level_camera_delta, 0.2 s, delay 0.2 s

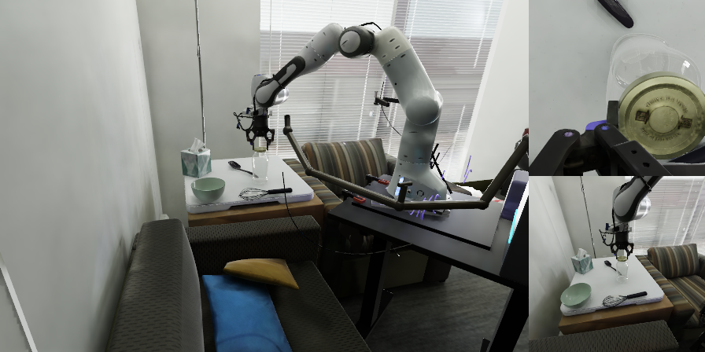R -14 408 1410, 1 100 0, 100 -1 -3, 64. Camera 584, 0 36 93, 100 -1 0

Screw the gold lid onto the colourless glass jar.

R502513498501585500460
